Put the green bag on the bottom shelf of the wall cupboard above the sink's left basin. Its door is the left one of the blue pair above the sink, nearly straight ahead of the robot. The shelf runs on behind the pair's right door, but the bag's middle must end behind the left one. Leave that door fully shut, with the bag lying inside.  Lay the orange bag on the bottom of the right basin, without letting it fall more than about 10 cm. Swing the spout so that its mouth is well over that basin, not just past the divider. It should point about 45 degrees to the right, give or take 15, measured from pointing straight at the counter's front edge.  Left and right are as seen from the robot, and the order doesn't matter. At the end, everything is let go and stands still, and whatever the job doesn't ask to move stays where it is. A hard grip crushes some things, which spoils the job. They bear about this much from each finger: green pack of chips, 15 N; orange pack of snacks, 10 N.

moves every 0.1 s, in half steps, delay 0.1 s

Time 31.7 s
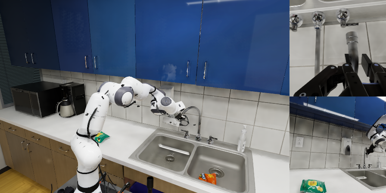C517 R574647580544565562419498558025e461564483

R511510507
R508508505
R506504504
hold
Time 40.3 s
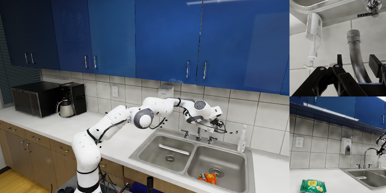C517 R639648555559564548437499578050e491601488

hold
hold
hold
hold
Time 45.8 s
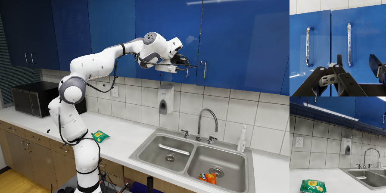C517 R561531528562543566427500568050e417548449

hold
hold
hold
hold
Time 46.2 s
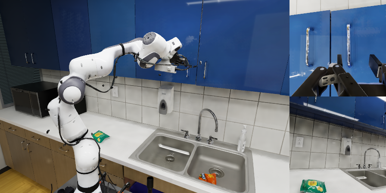C517 R560531528562543566427500568050e417548449

hold
R519510517
R535520532
R548526544
R554526549
R554518549
R543504538
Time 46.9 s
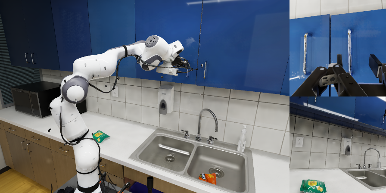C517 R564536532561544565427499569050e419548450

R537496533
R534492528502498495500
R532490529502498495500
R532492529502498495500
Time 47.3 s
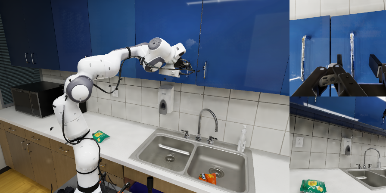C517 R567539535561545565427499569050e423548452

R532492529
R532494529
R530494530
R527492527
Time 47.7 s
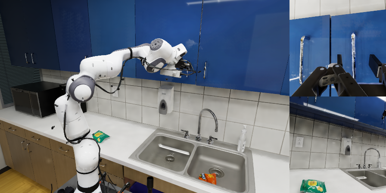C517 R569540536561545565427499569050e425548453

R523490523
R519488519
R519486517
R516486515
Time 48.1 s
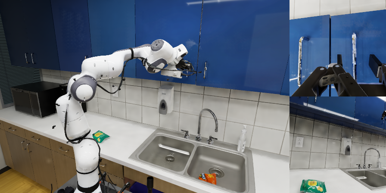C517 R570540538561545565427499569050e426548454

R516486515
R514488514
R512492510
R506496506
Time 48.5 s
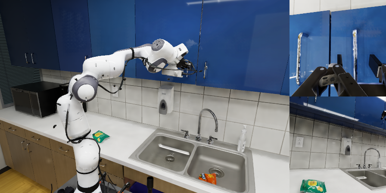C517 R572539539562543566427501568050e428548454

R503498501
hold
R497498497
R497498497
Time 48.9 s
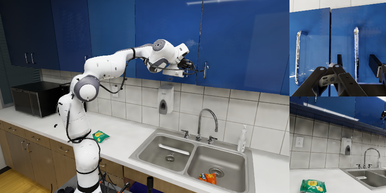C517 R573539540562543566427501568050e429548455

R497500497
R495502498
R495502498
R495502498
R495502498
R495502498
R495502498
R495502498
R495502498
R495504498
R496504499
R497504499
R497504499
